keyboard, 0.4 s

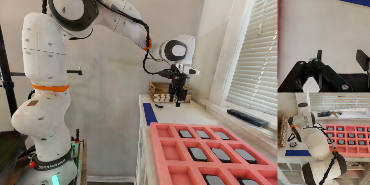R 217 206 590, -3 100 1, -22 -2 98, 68. Camera 286, 2 26 97, 100 -7 0

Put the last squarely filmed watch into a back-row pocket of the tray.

> a24 w55 q2
